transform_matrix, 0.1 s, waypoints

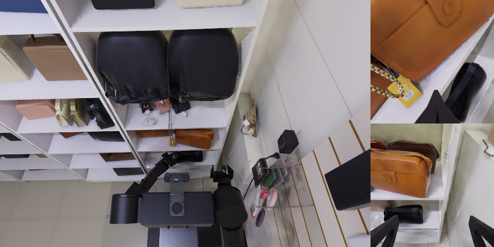R 291 -236 214, 94 0 -34, 1 -100 0, 84. L 450 39 70, 75 -54 -37, -66 -59 -47, 0. Camera -140 -46 1446, 51 1 -86, -2 -100 -2
right matrix: 0.340 0.006 0.940 0.291 0.006 -1.000 0.004 -0.236 0.940 0.004 -0.340 0.214; gripper: 0.084
left matrix: -0.038 -0.656 0.754 0.450 -0.595 -0.591 -0.545 0.039 0.803 -0.469 -0.368 0.070; gripper: 0.000

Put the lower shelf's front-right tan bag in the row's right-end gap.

right matrix: 0.343 0.003 0.939 0.291 0.004 -1.000 0.001 -0.236 0.939 0.003 -0.343 0.214; gripper: 0.085
left matrix: -0.048 -0.655 0.754 0.453 -0.586 -0.593 -0.552 0.032 0.809 -0.469 -0.355 0.075
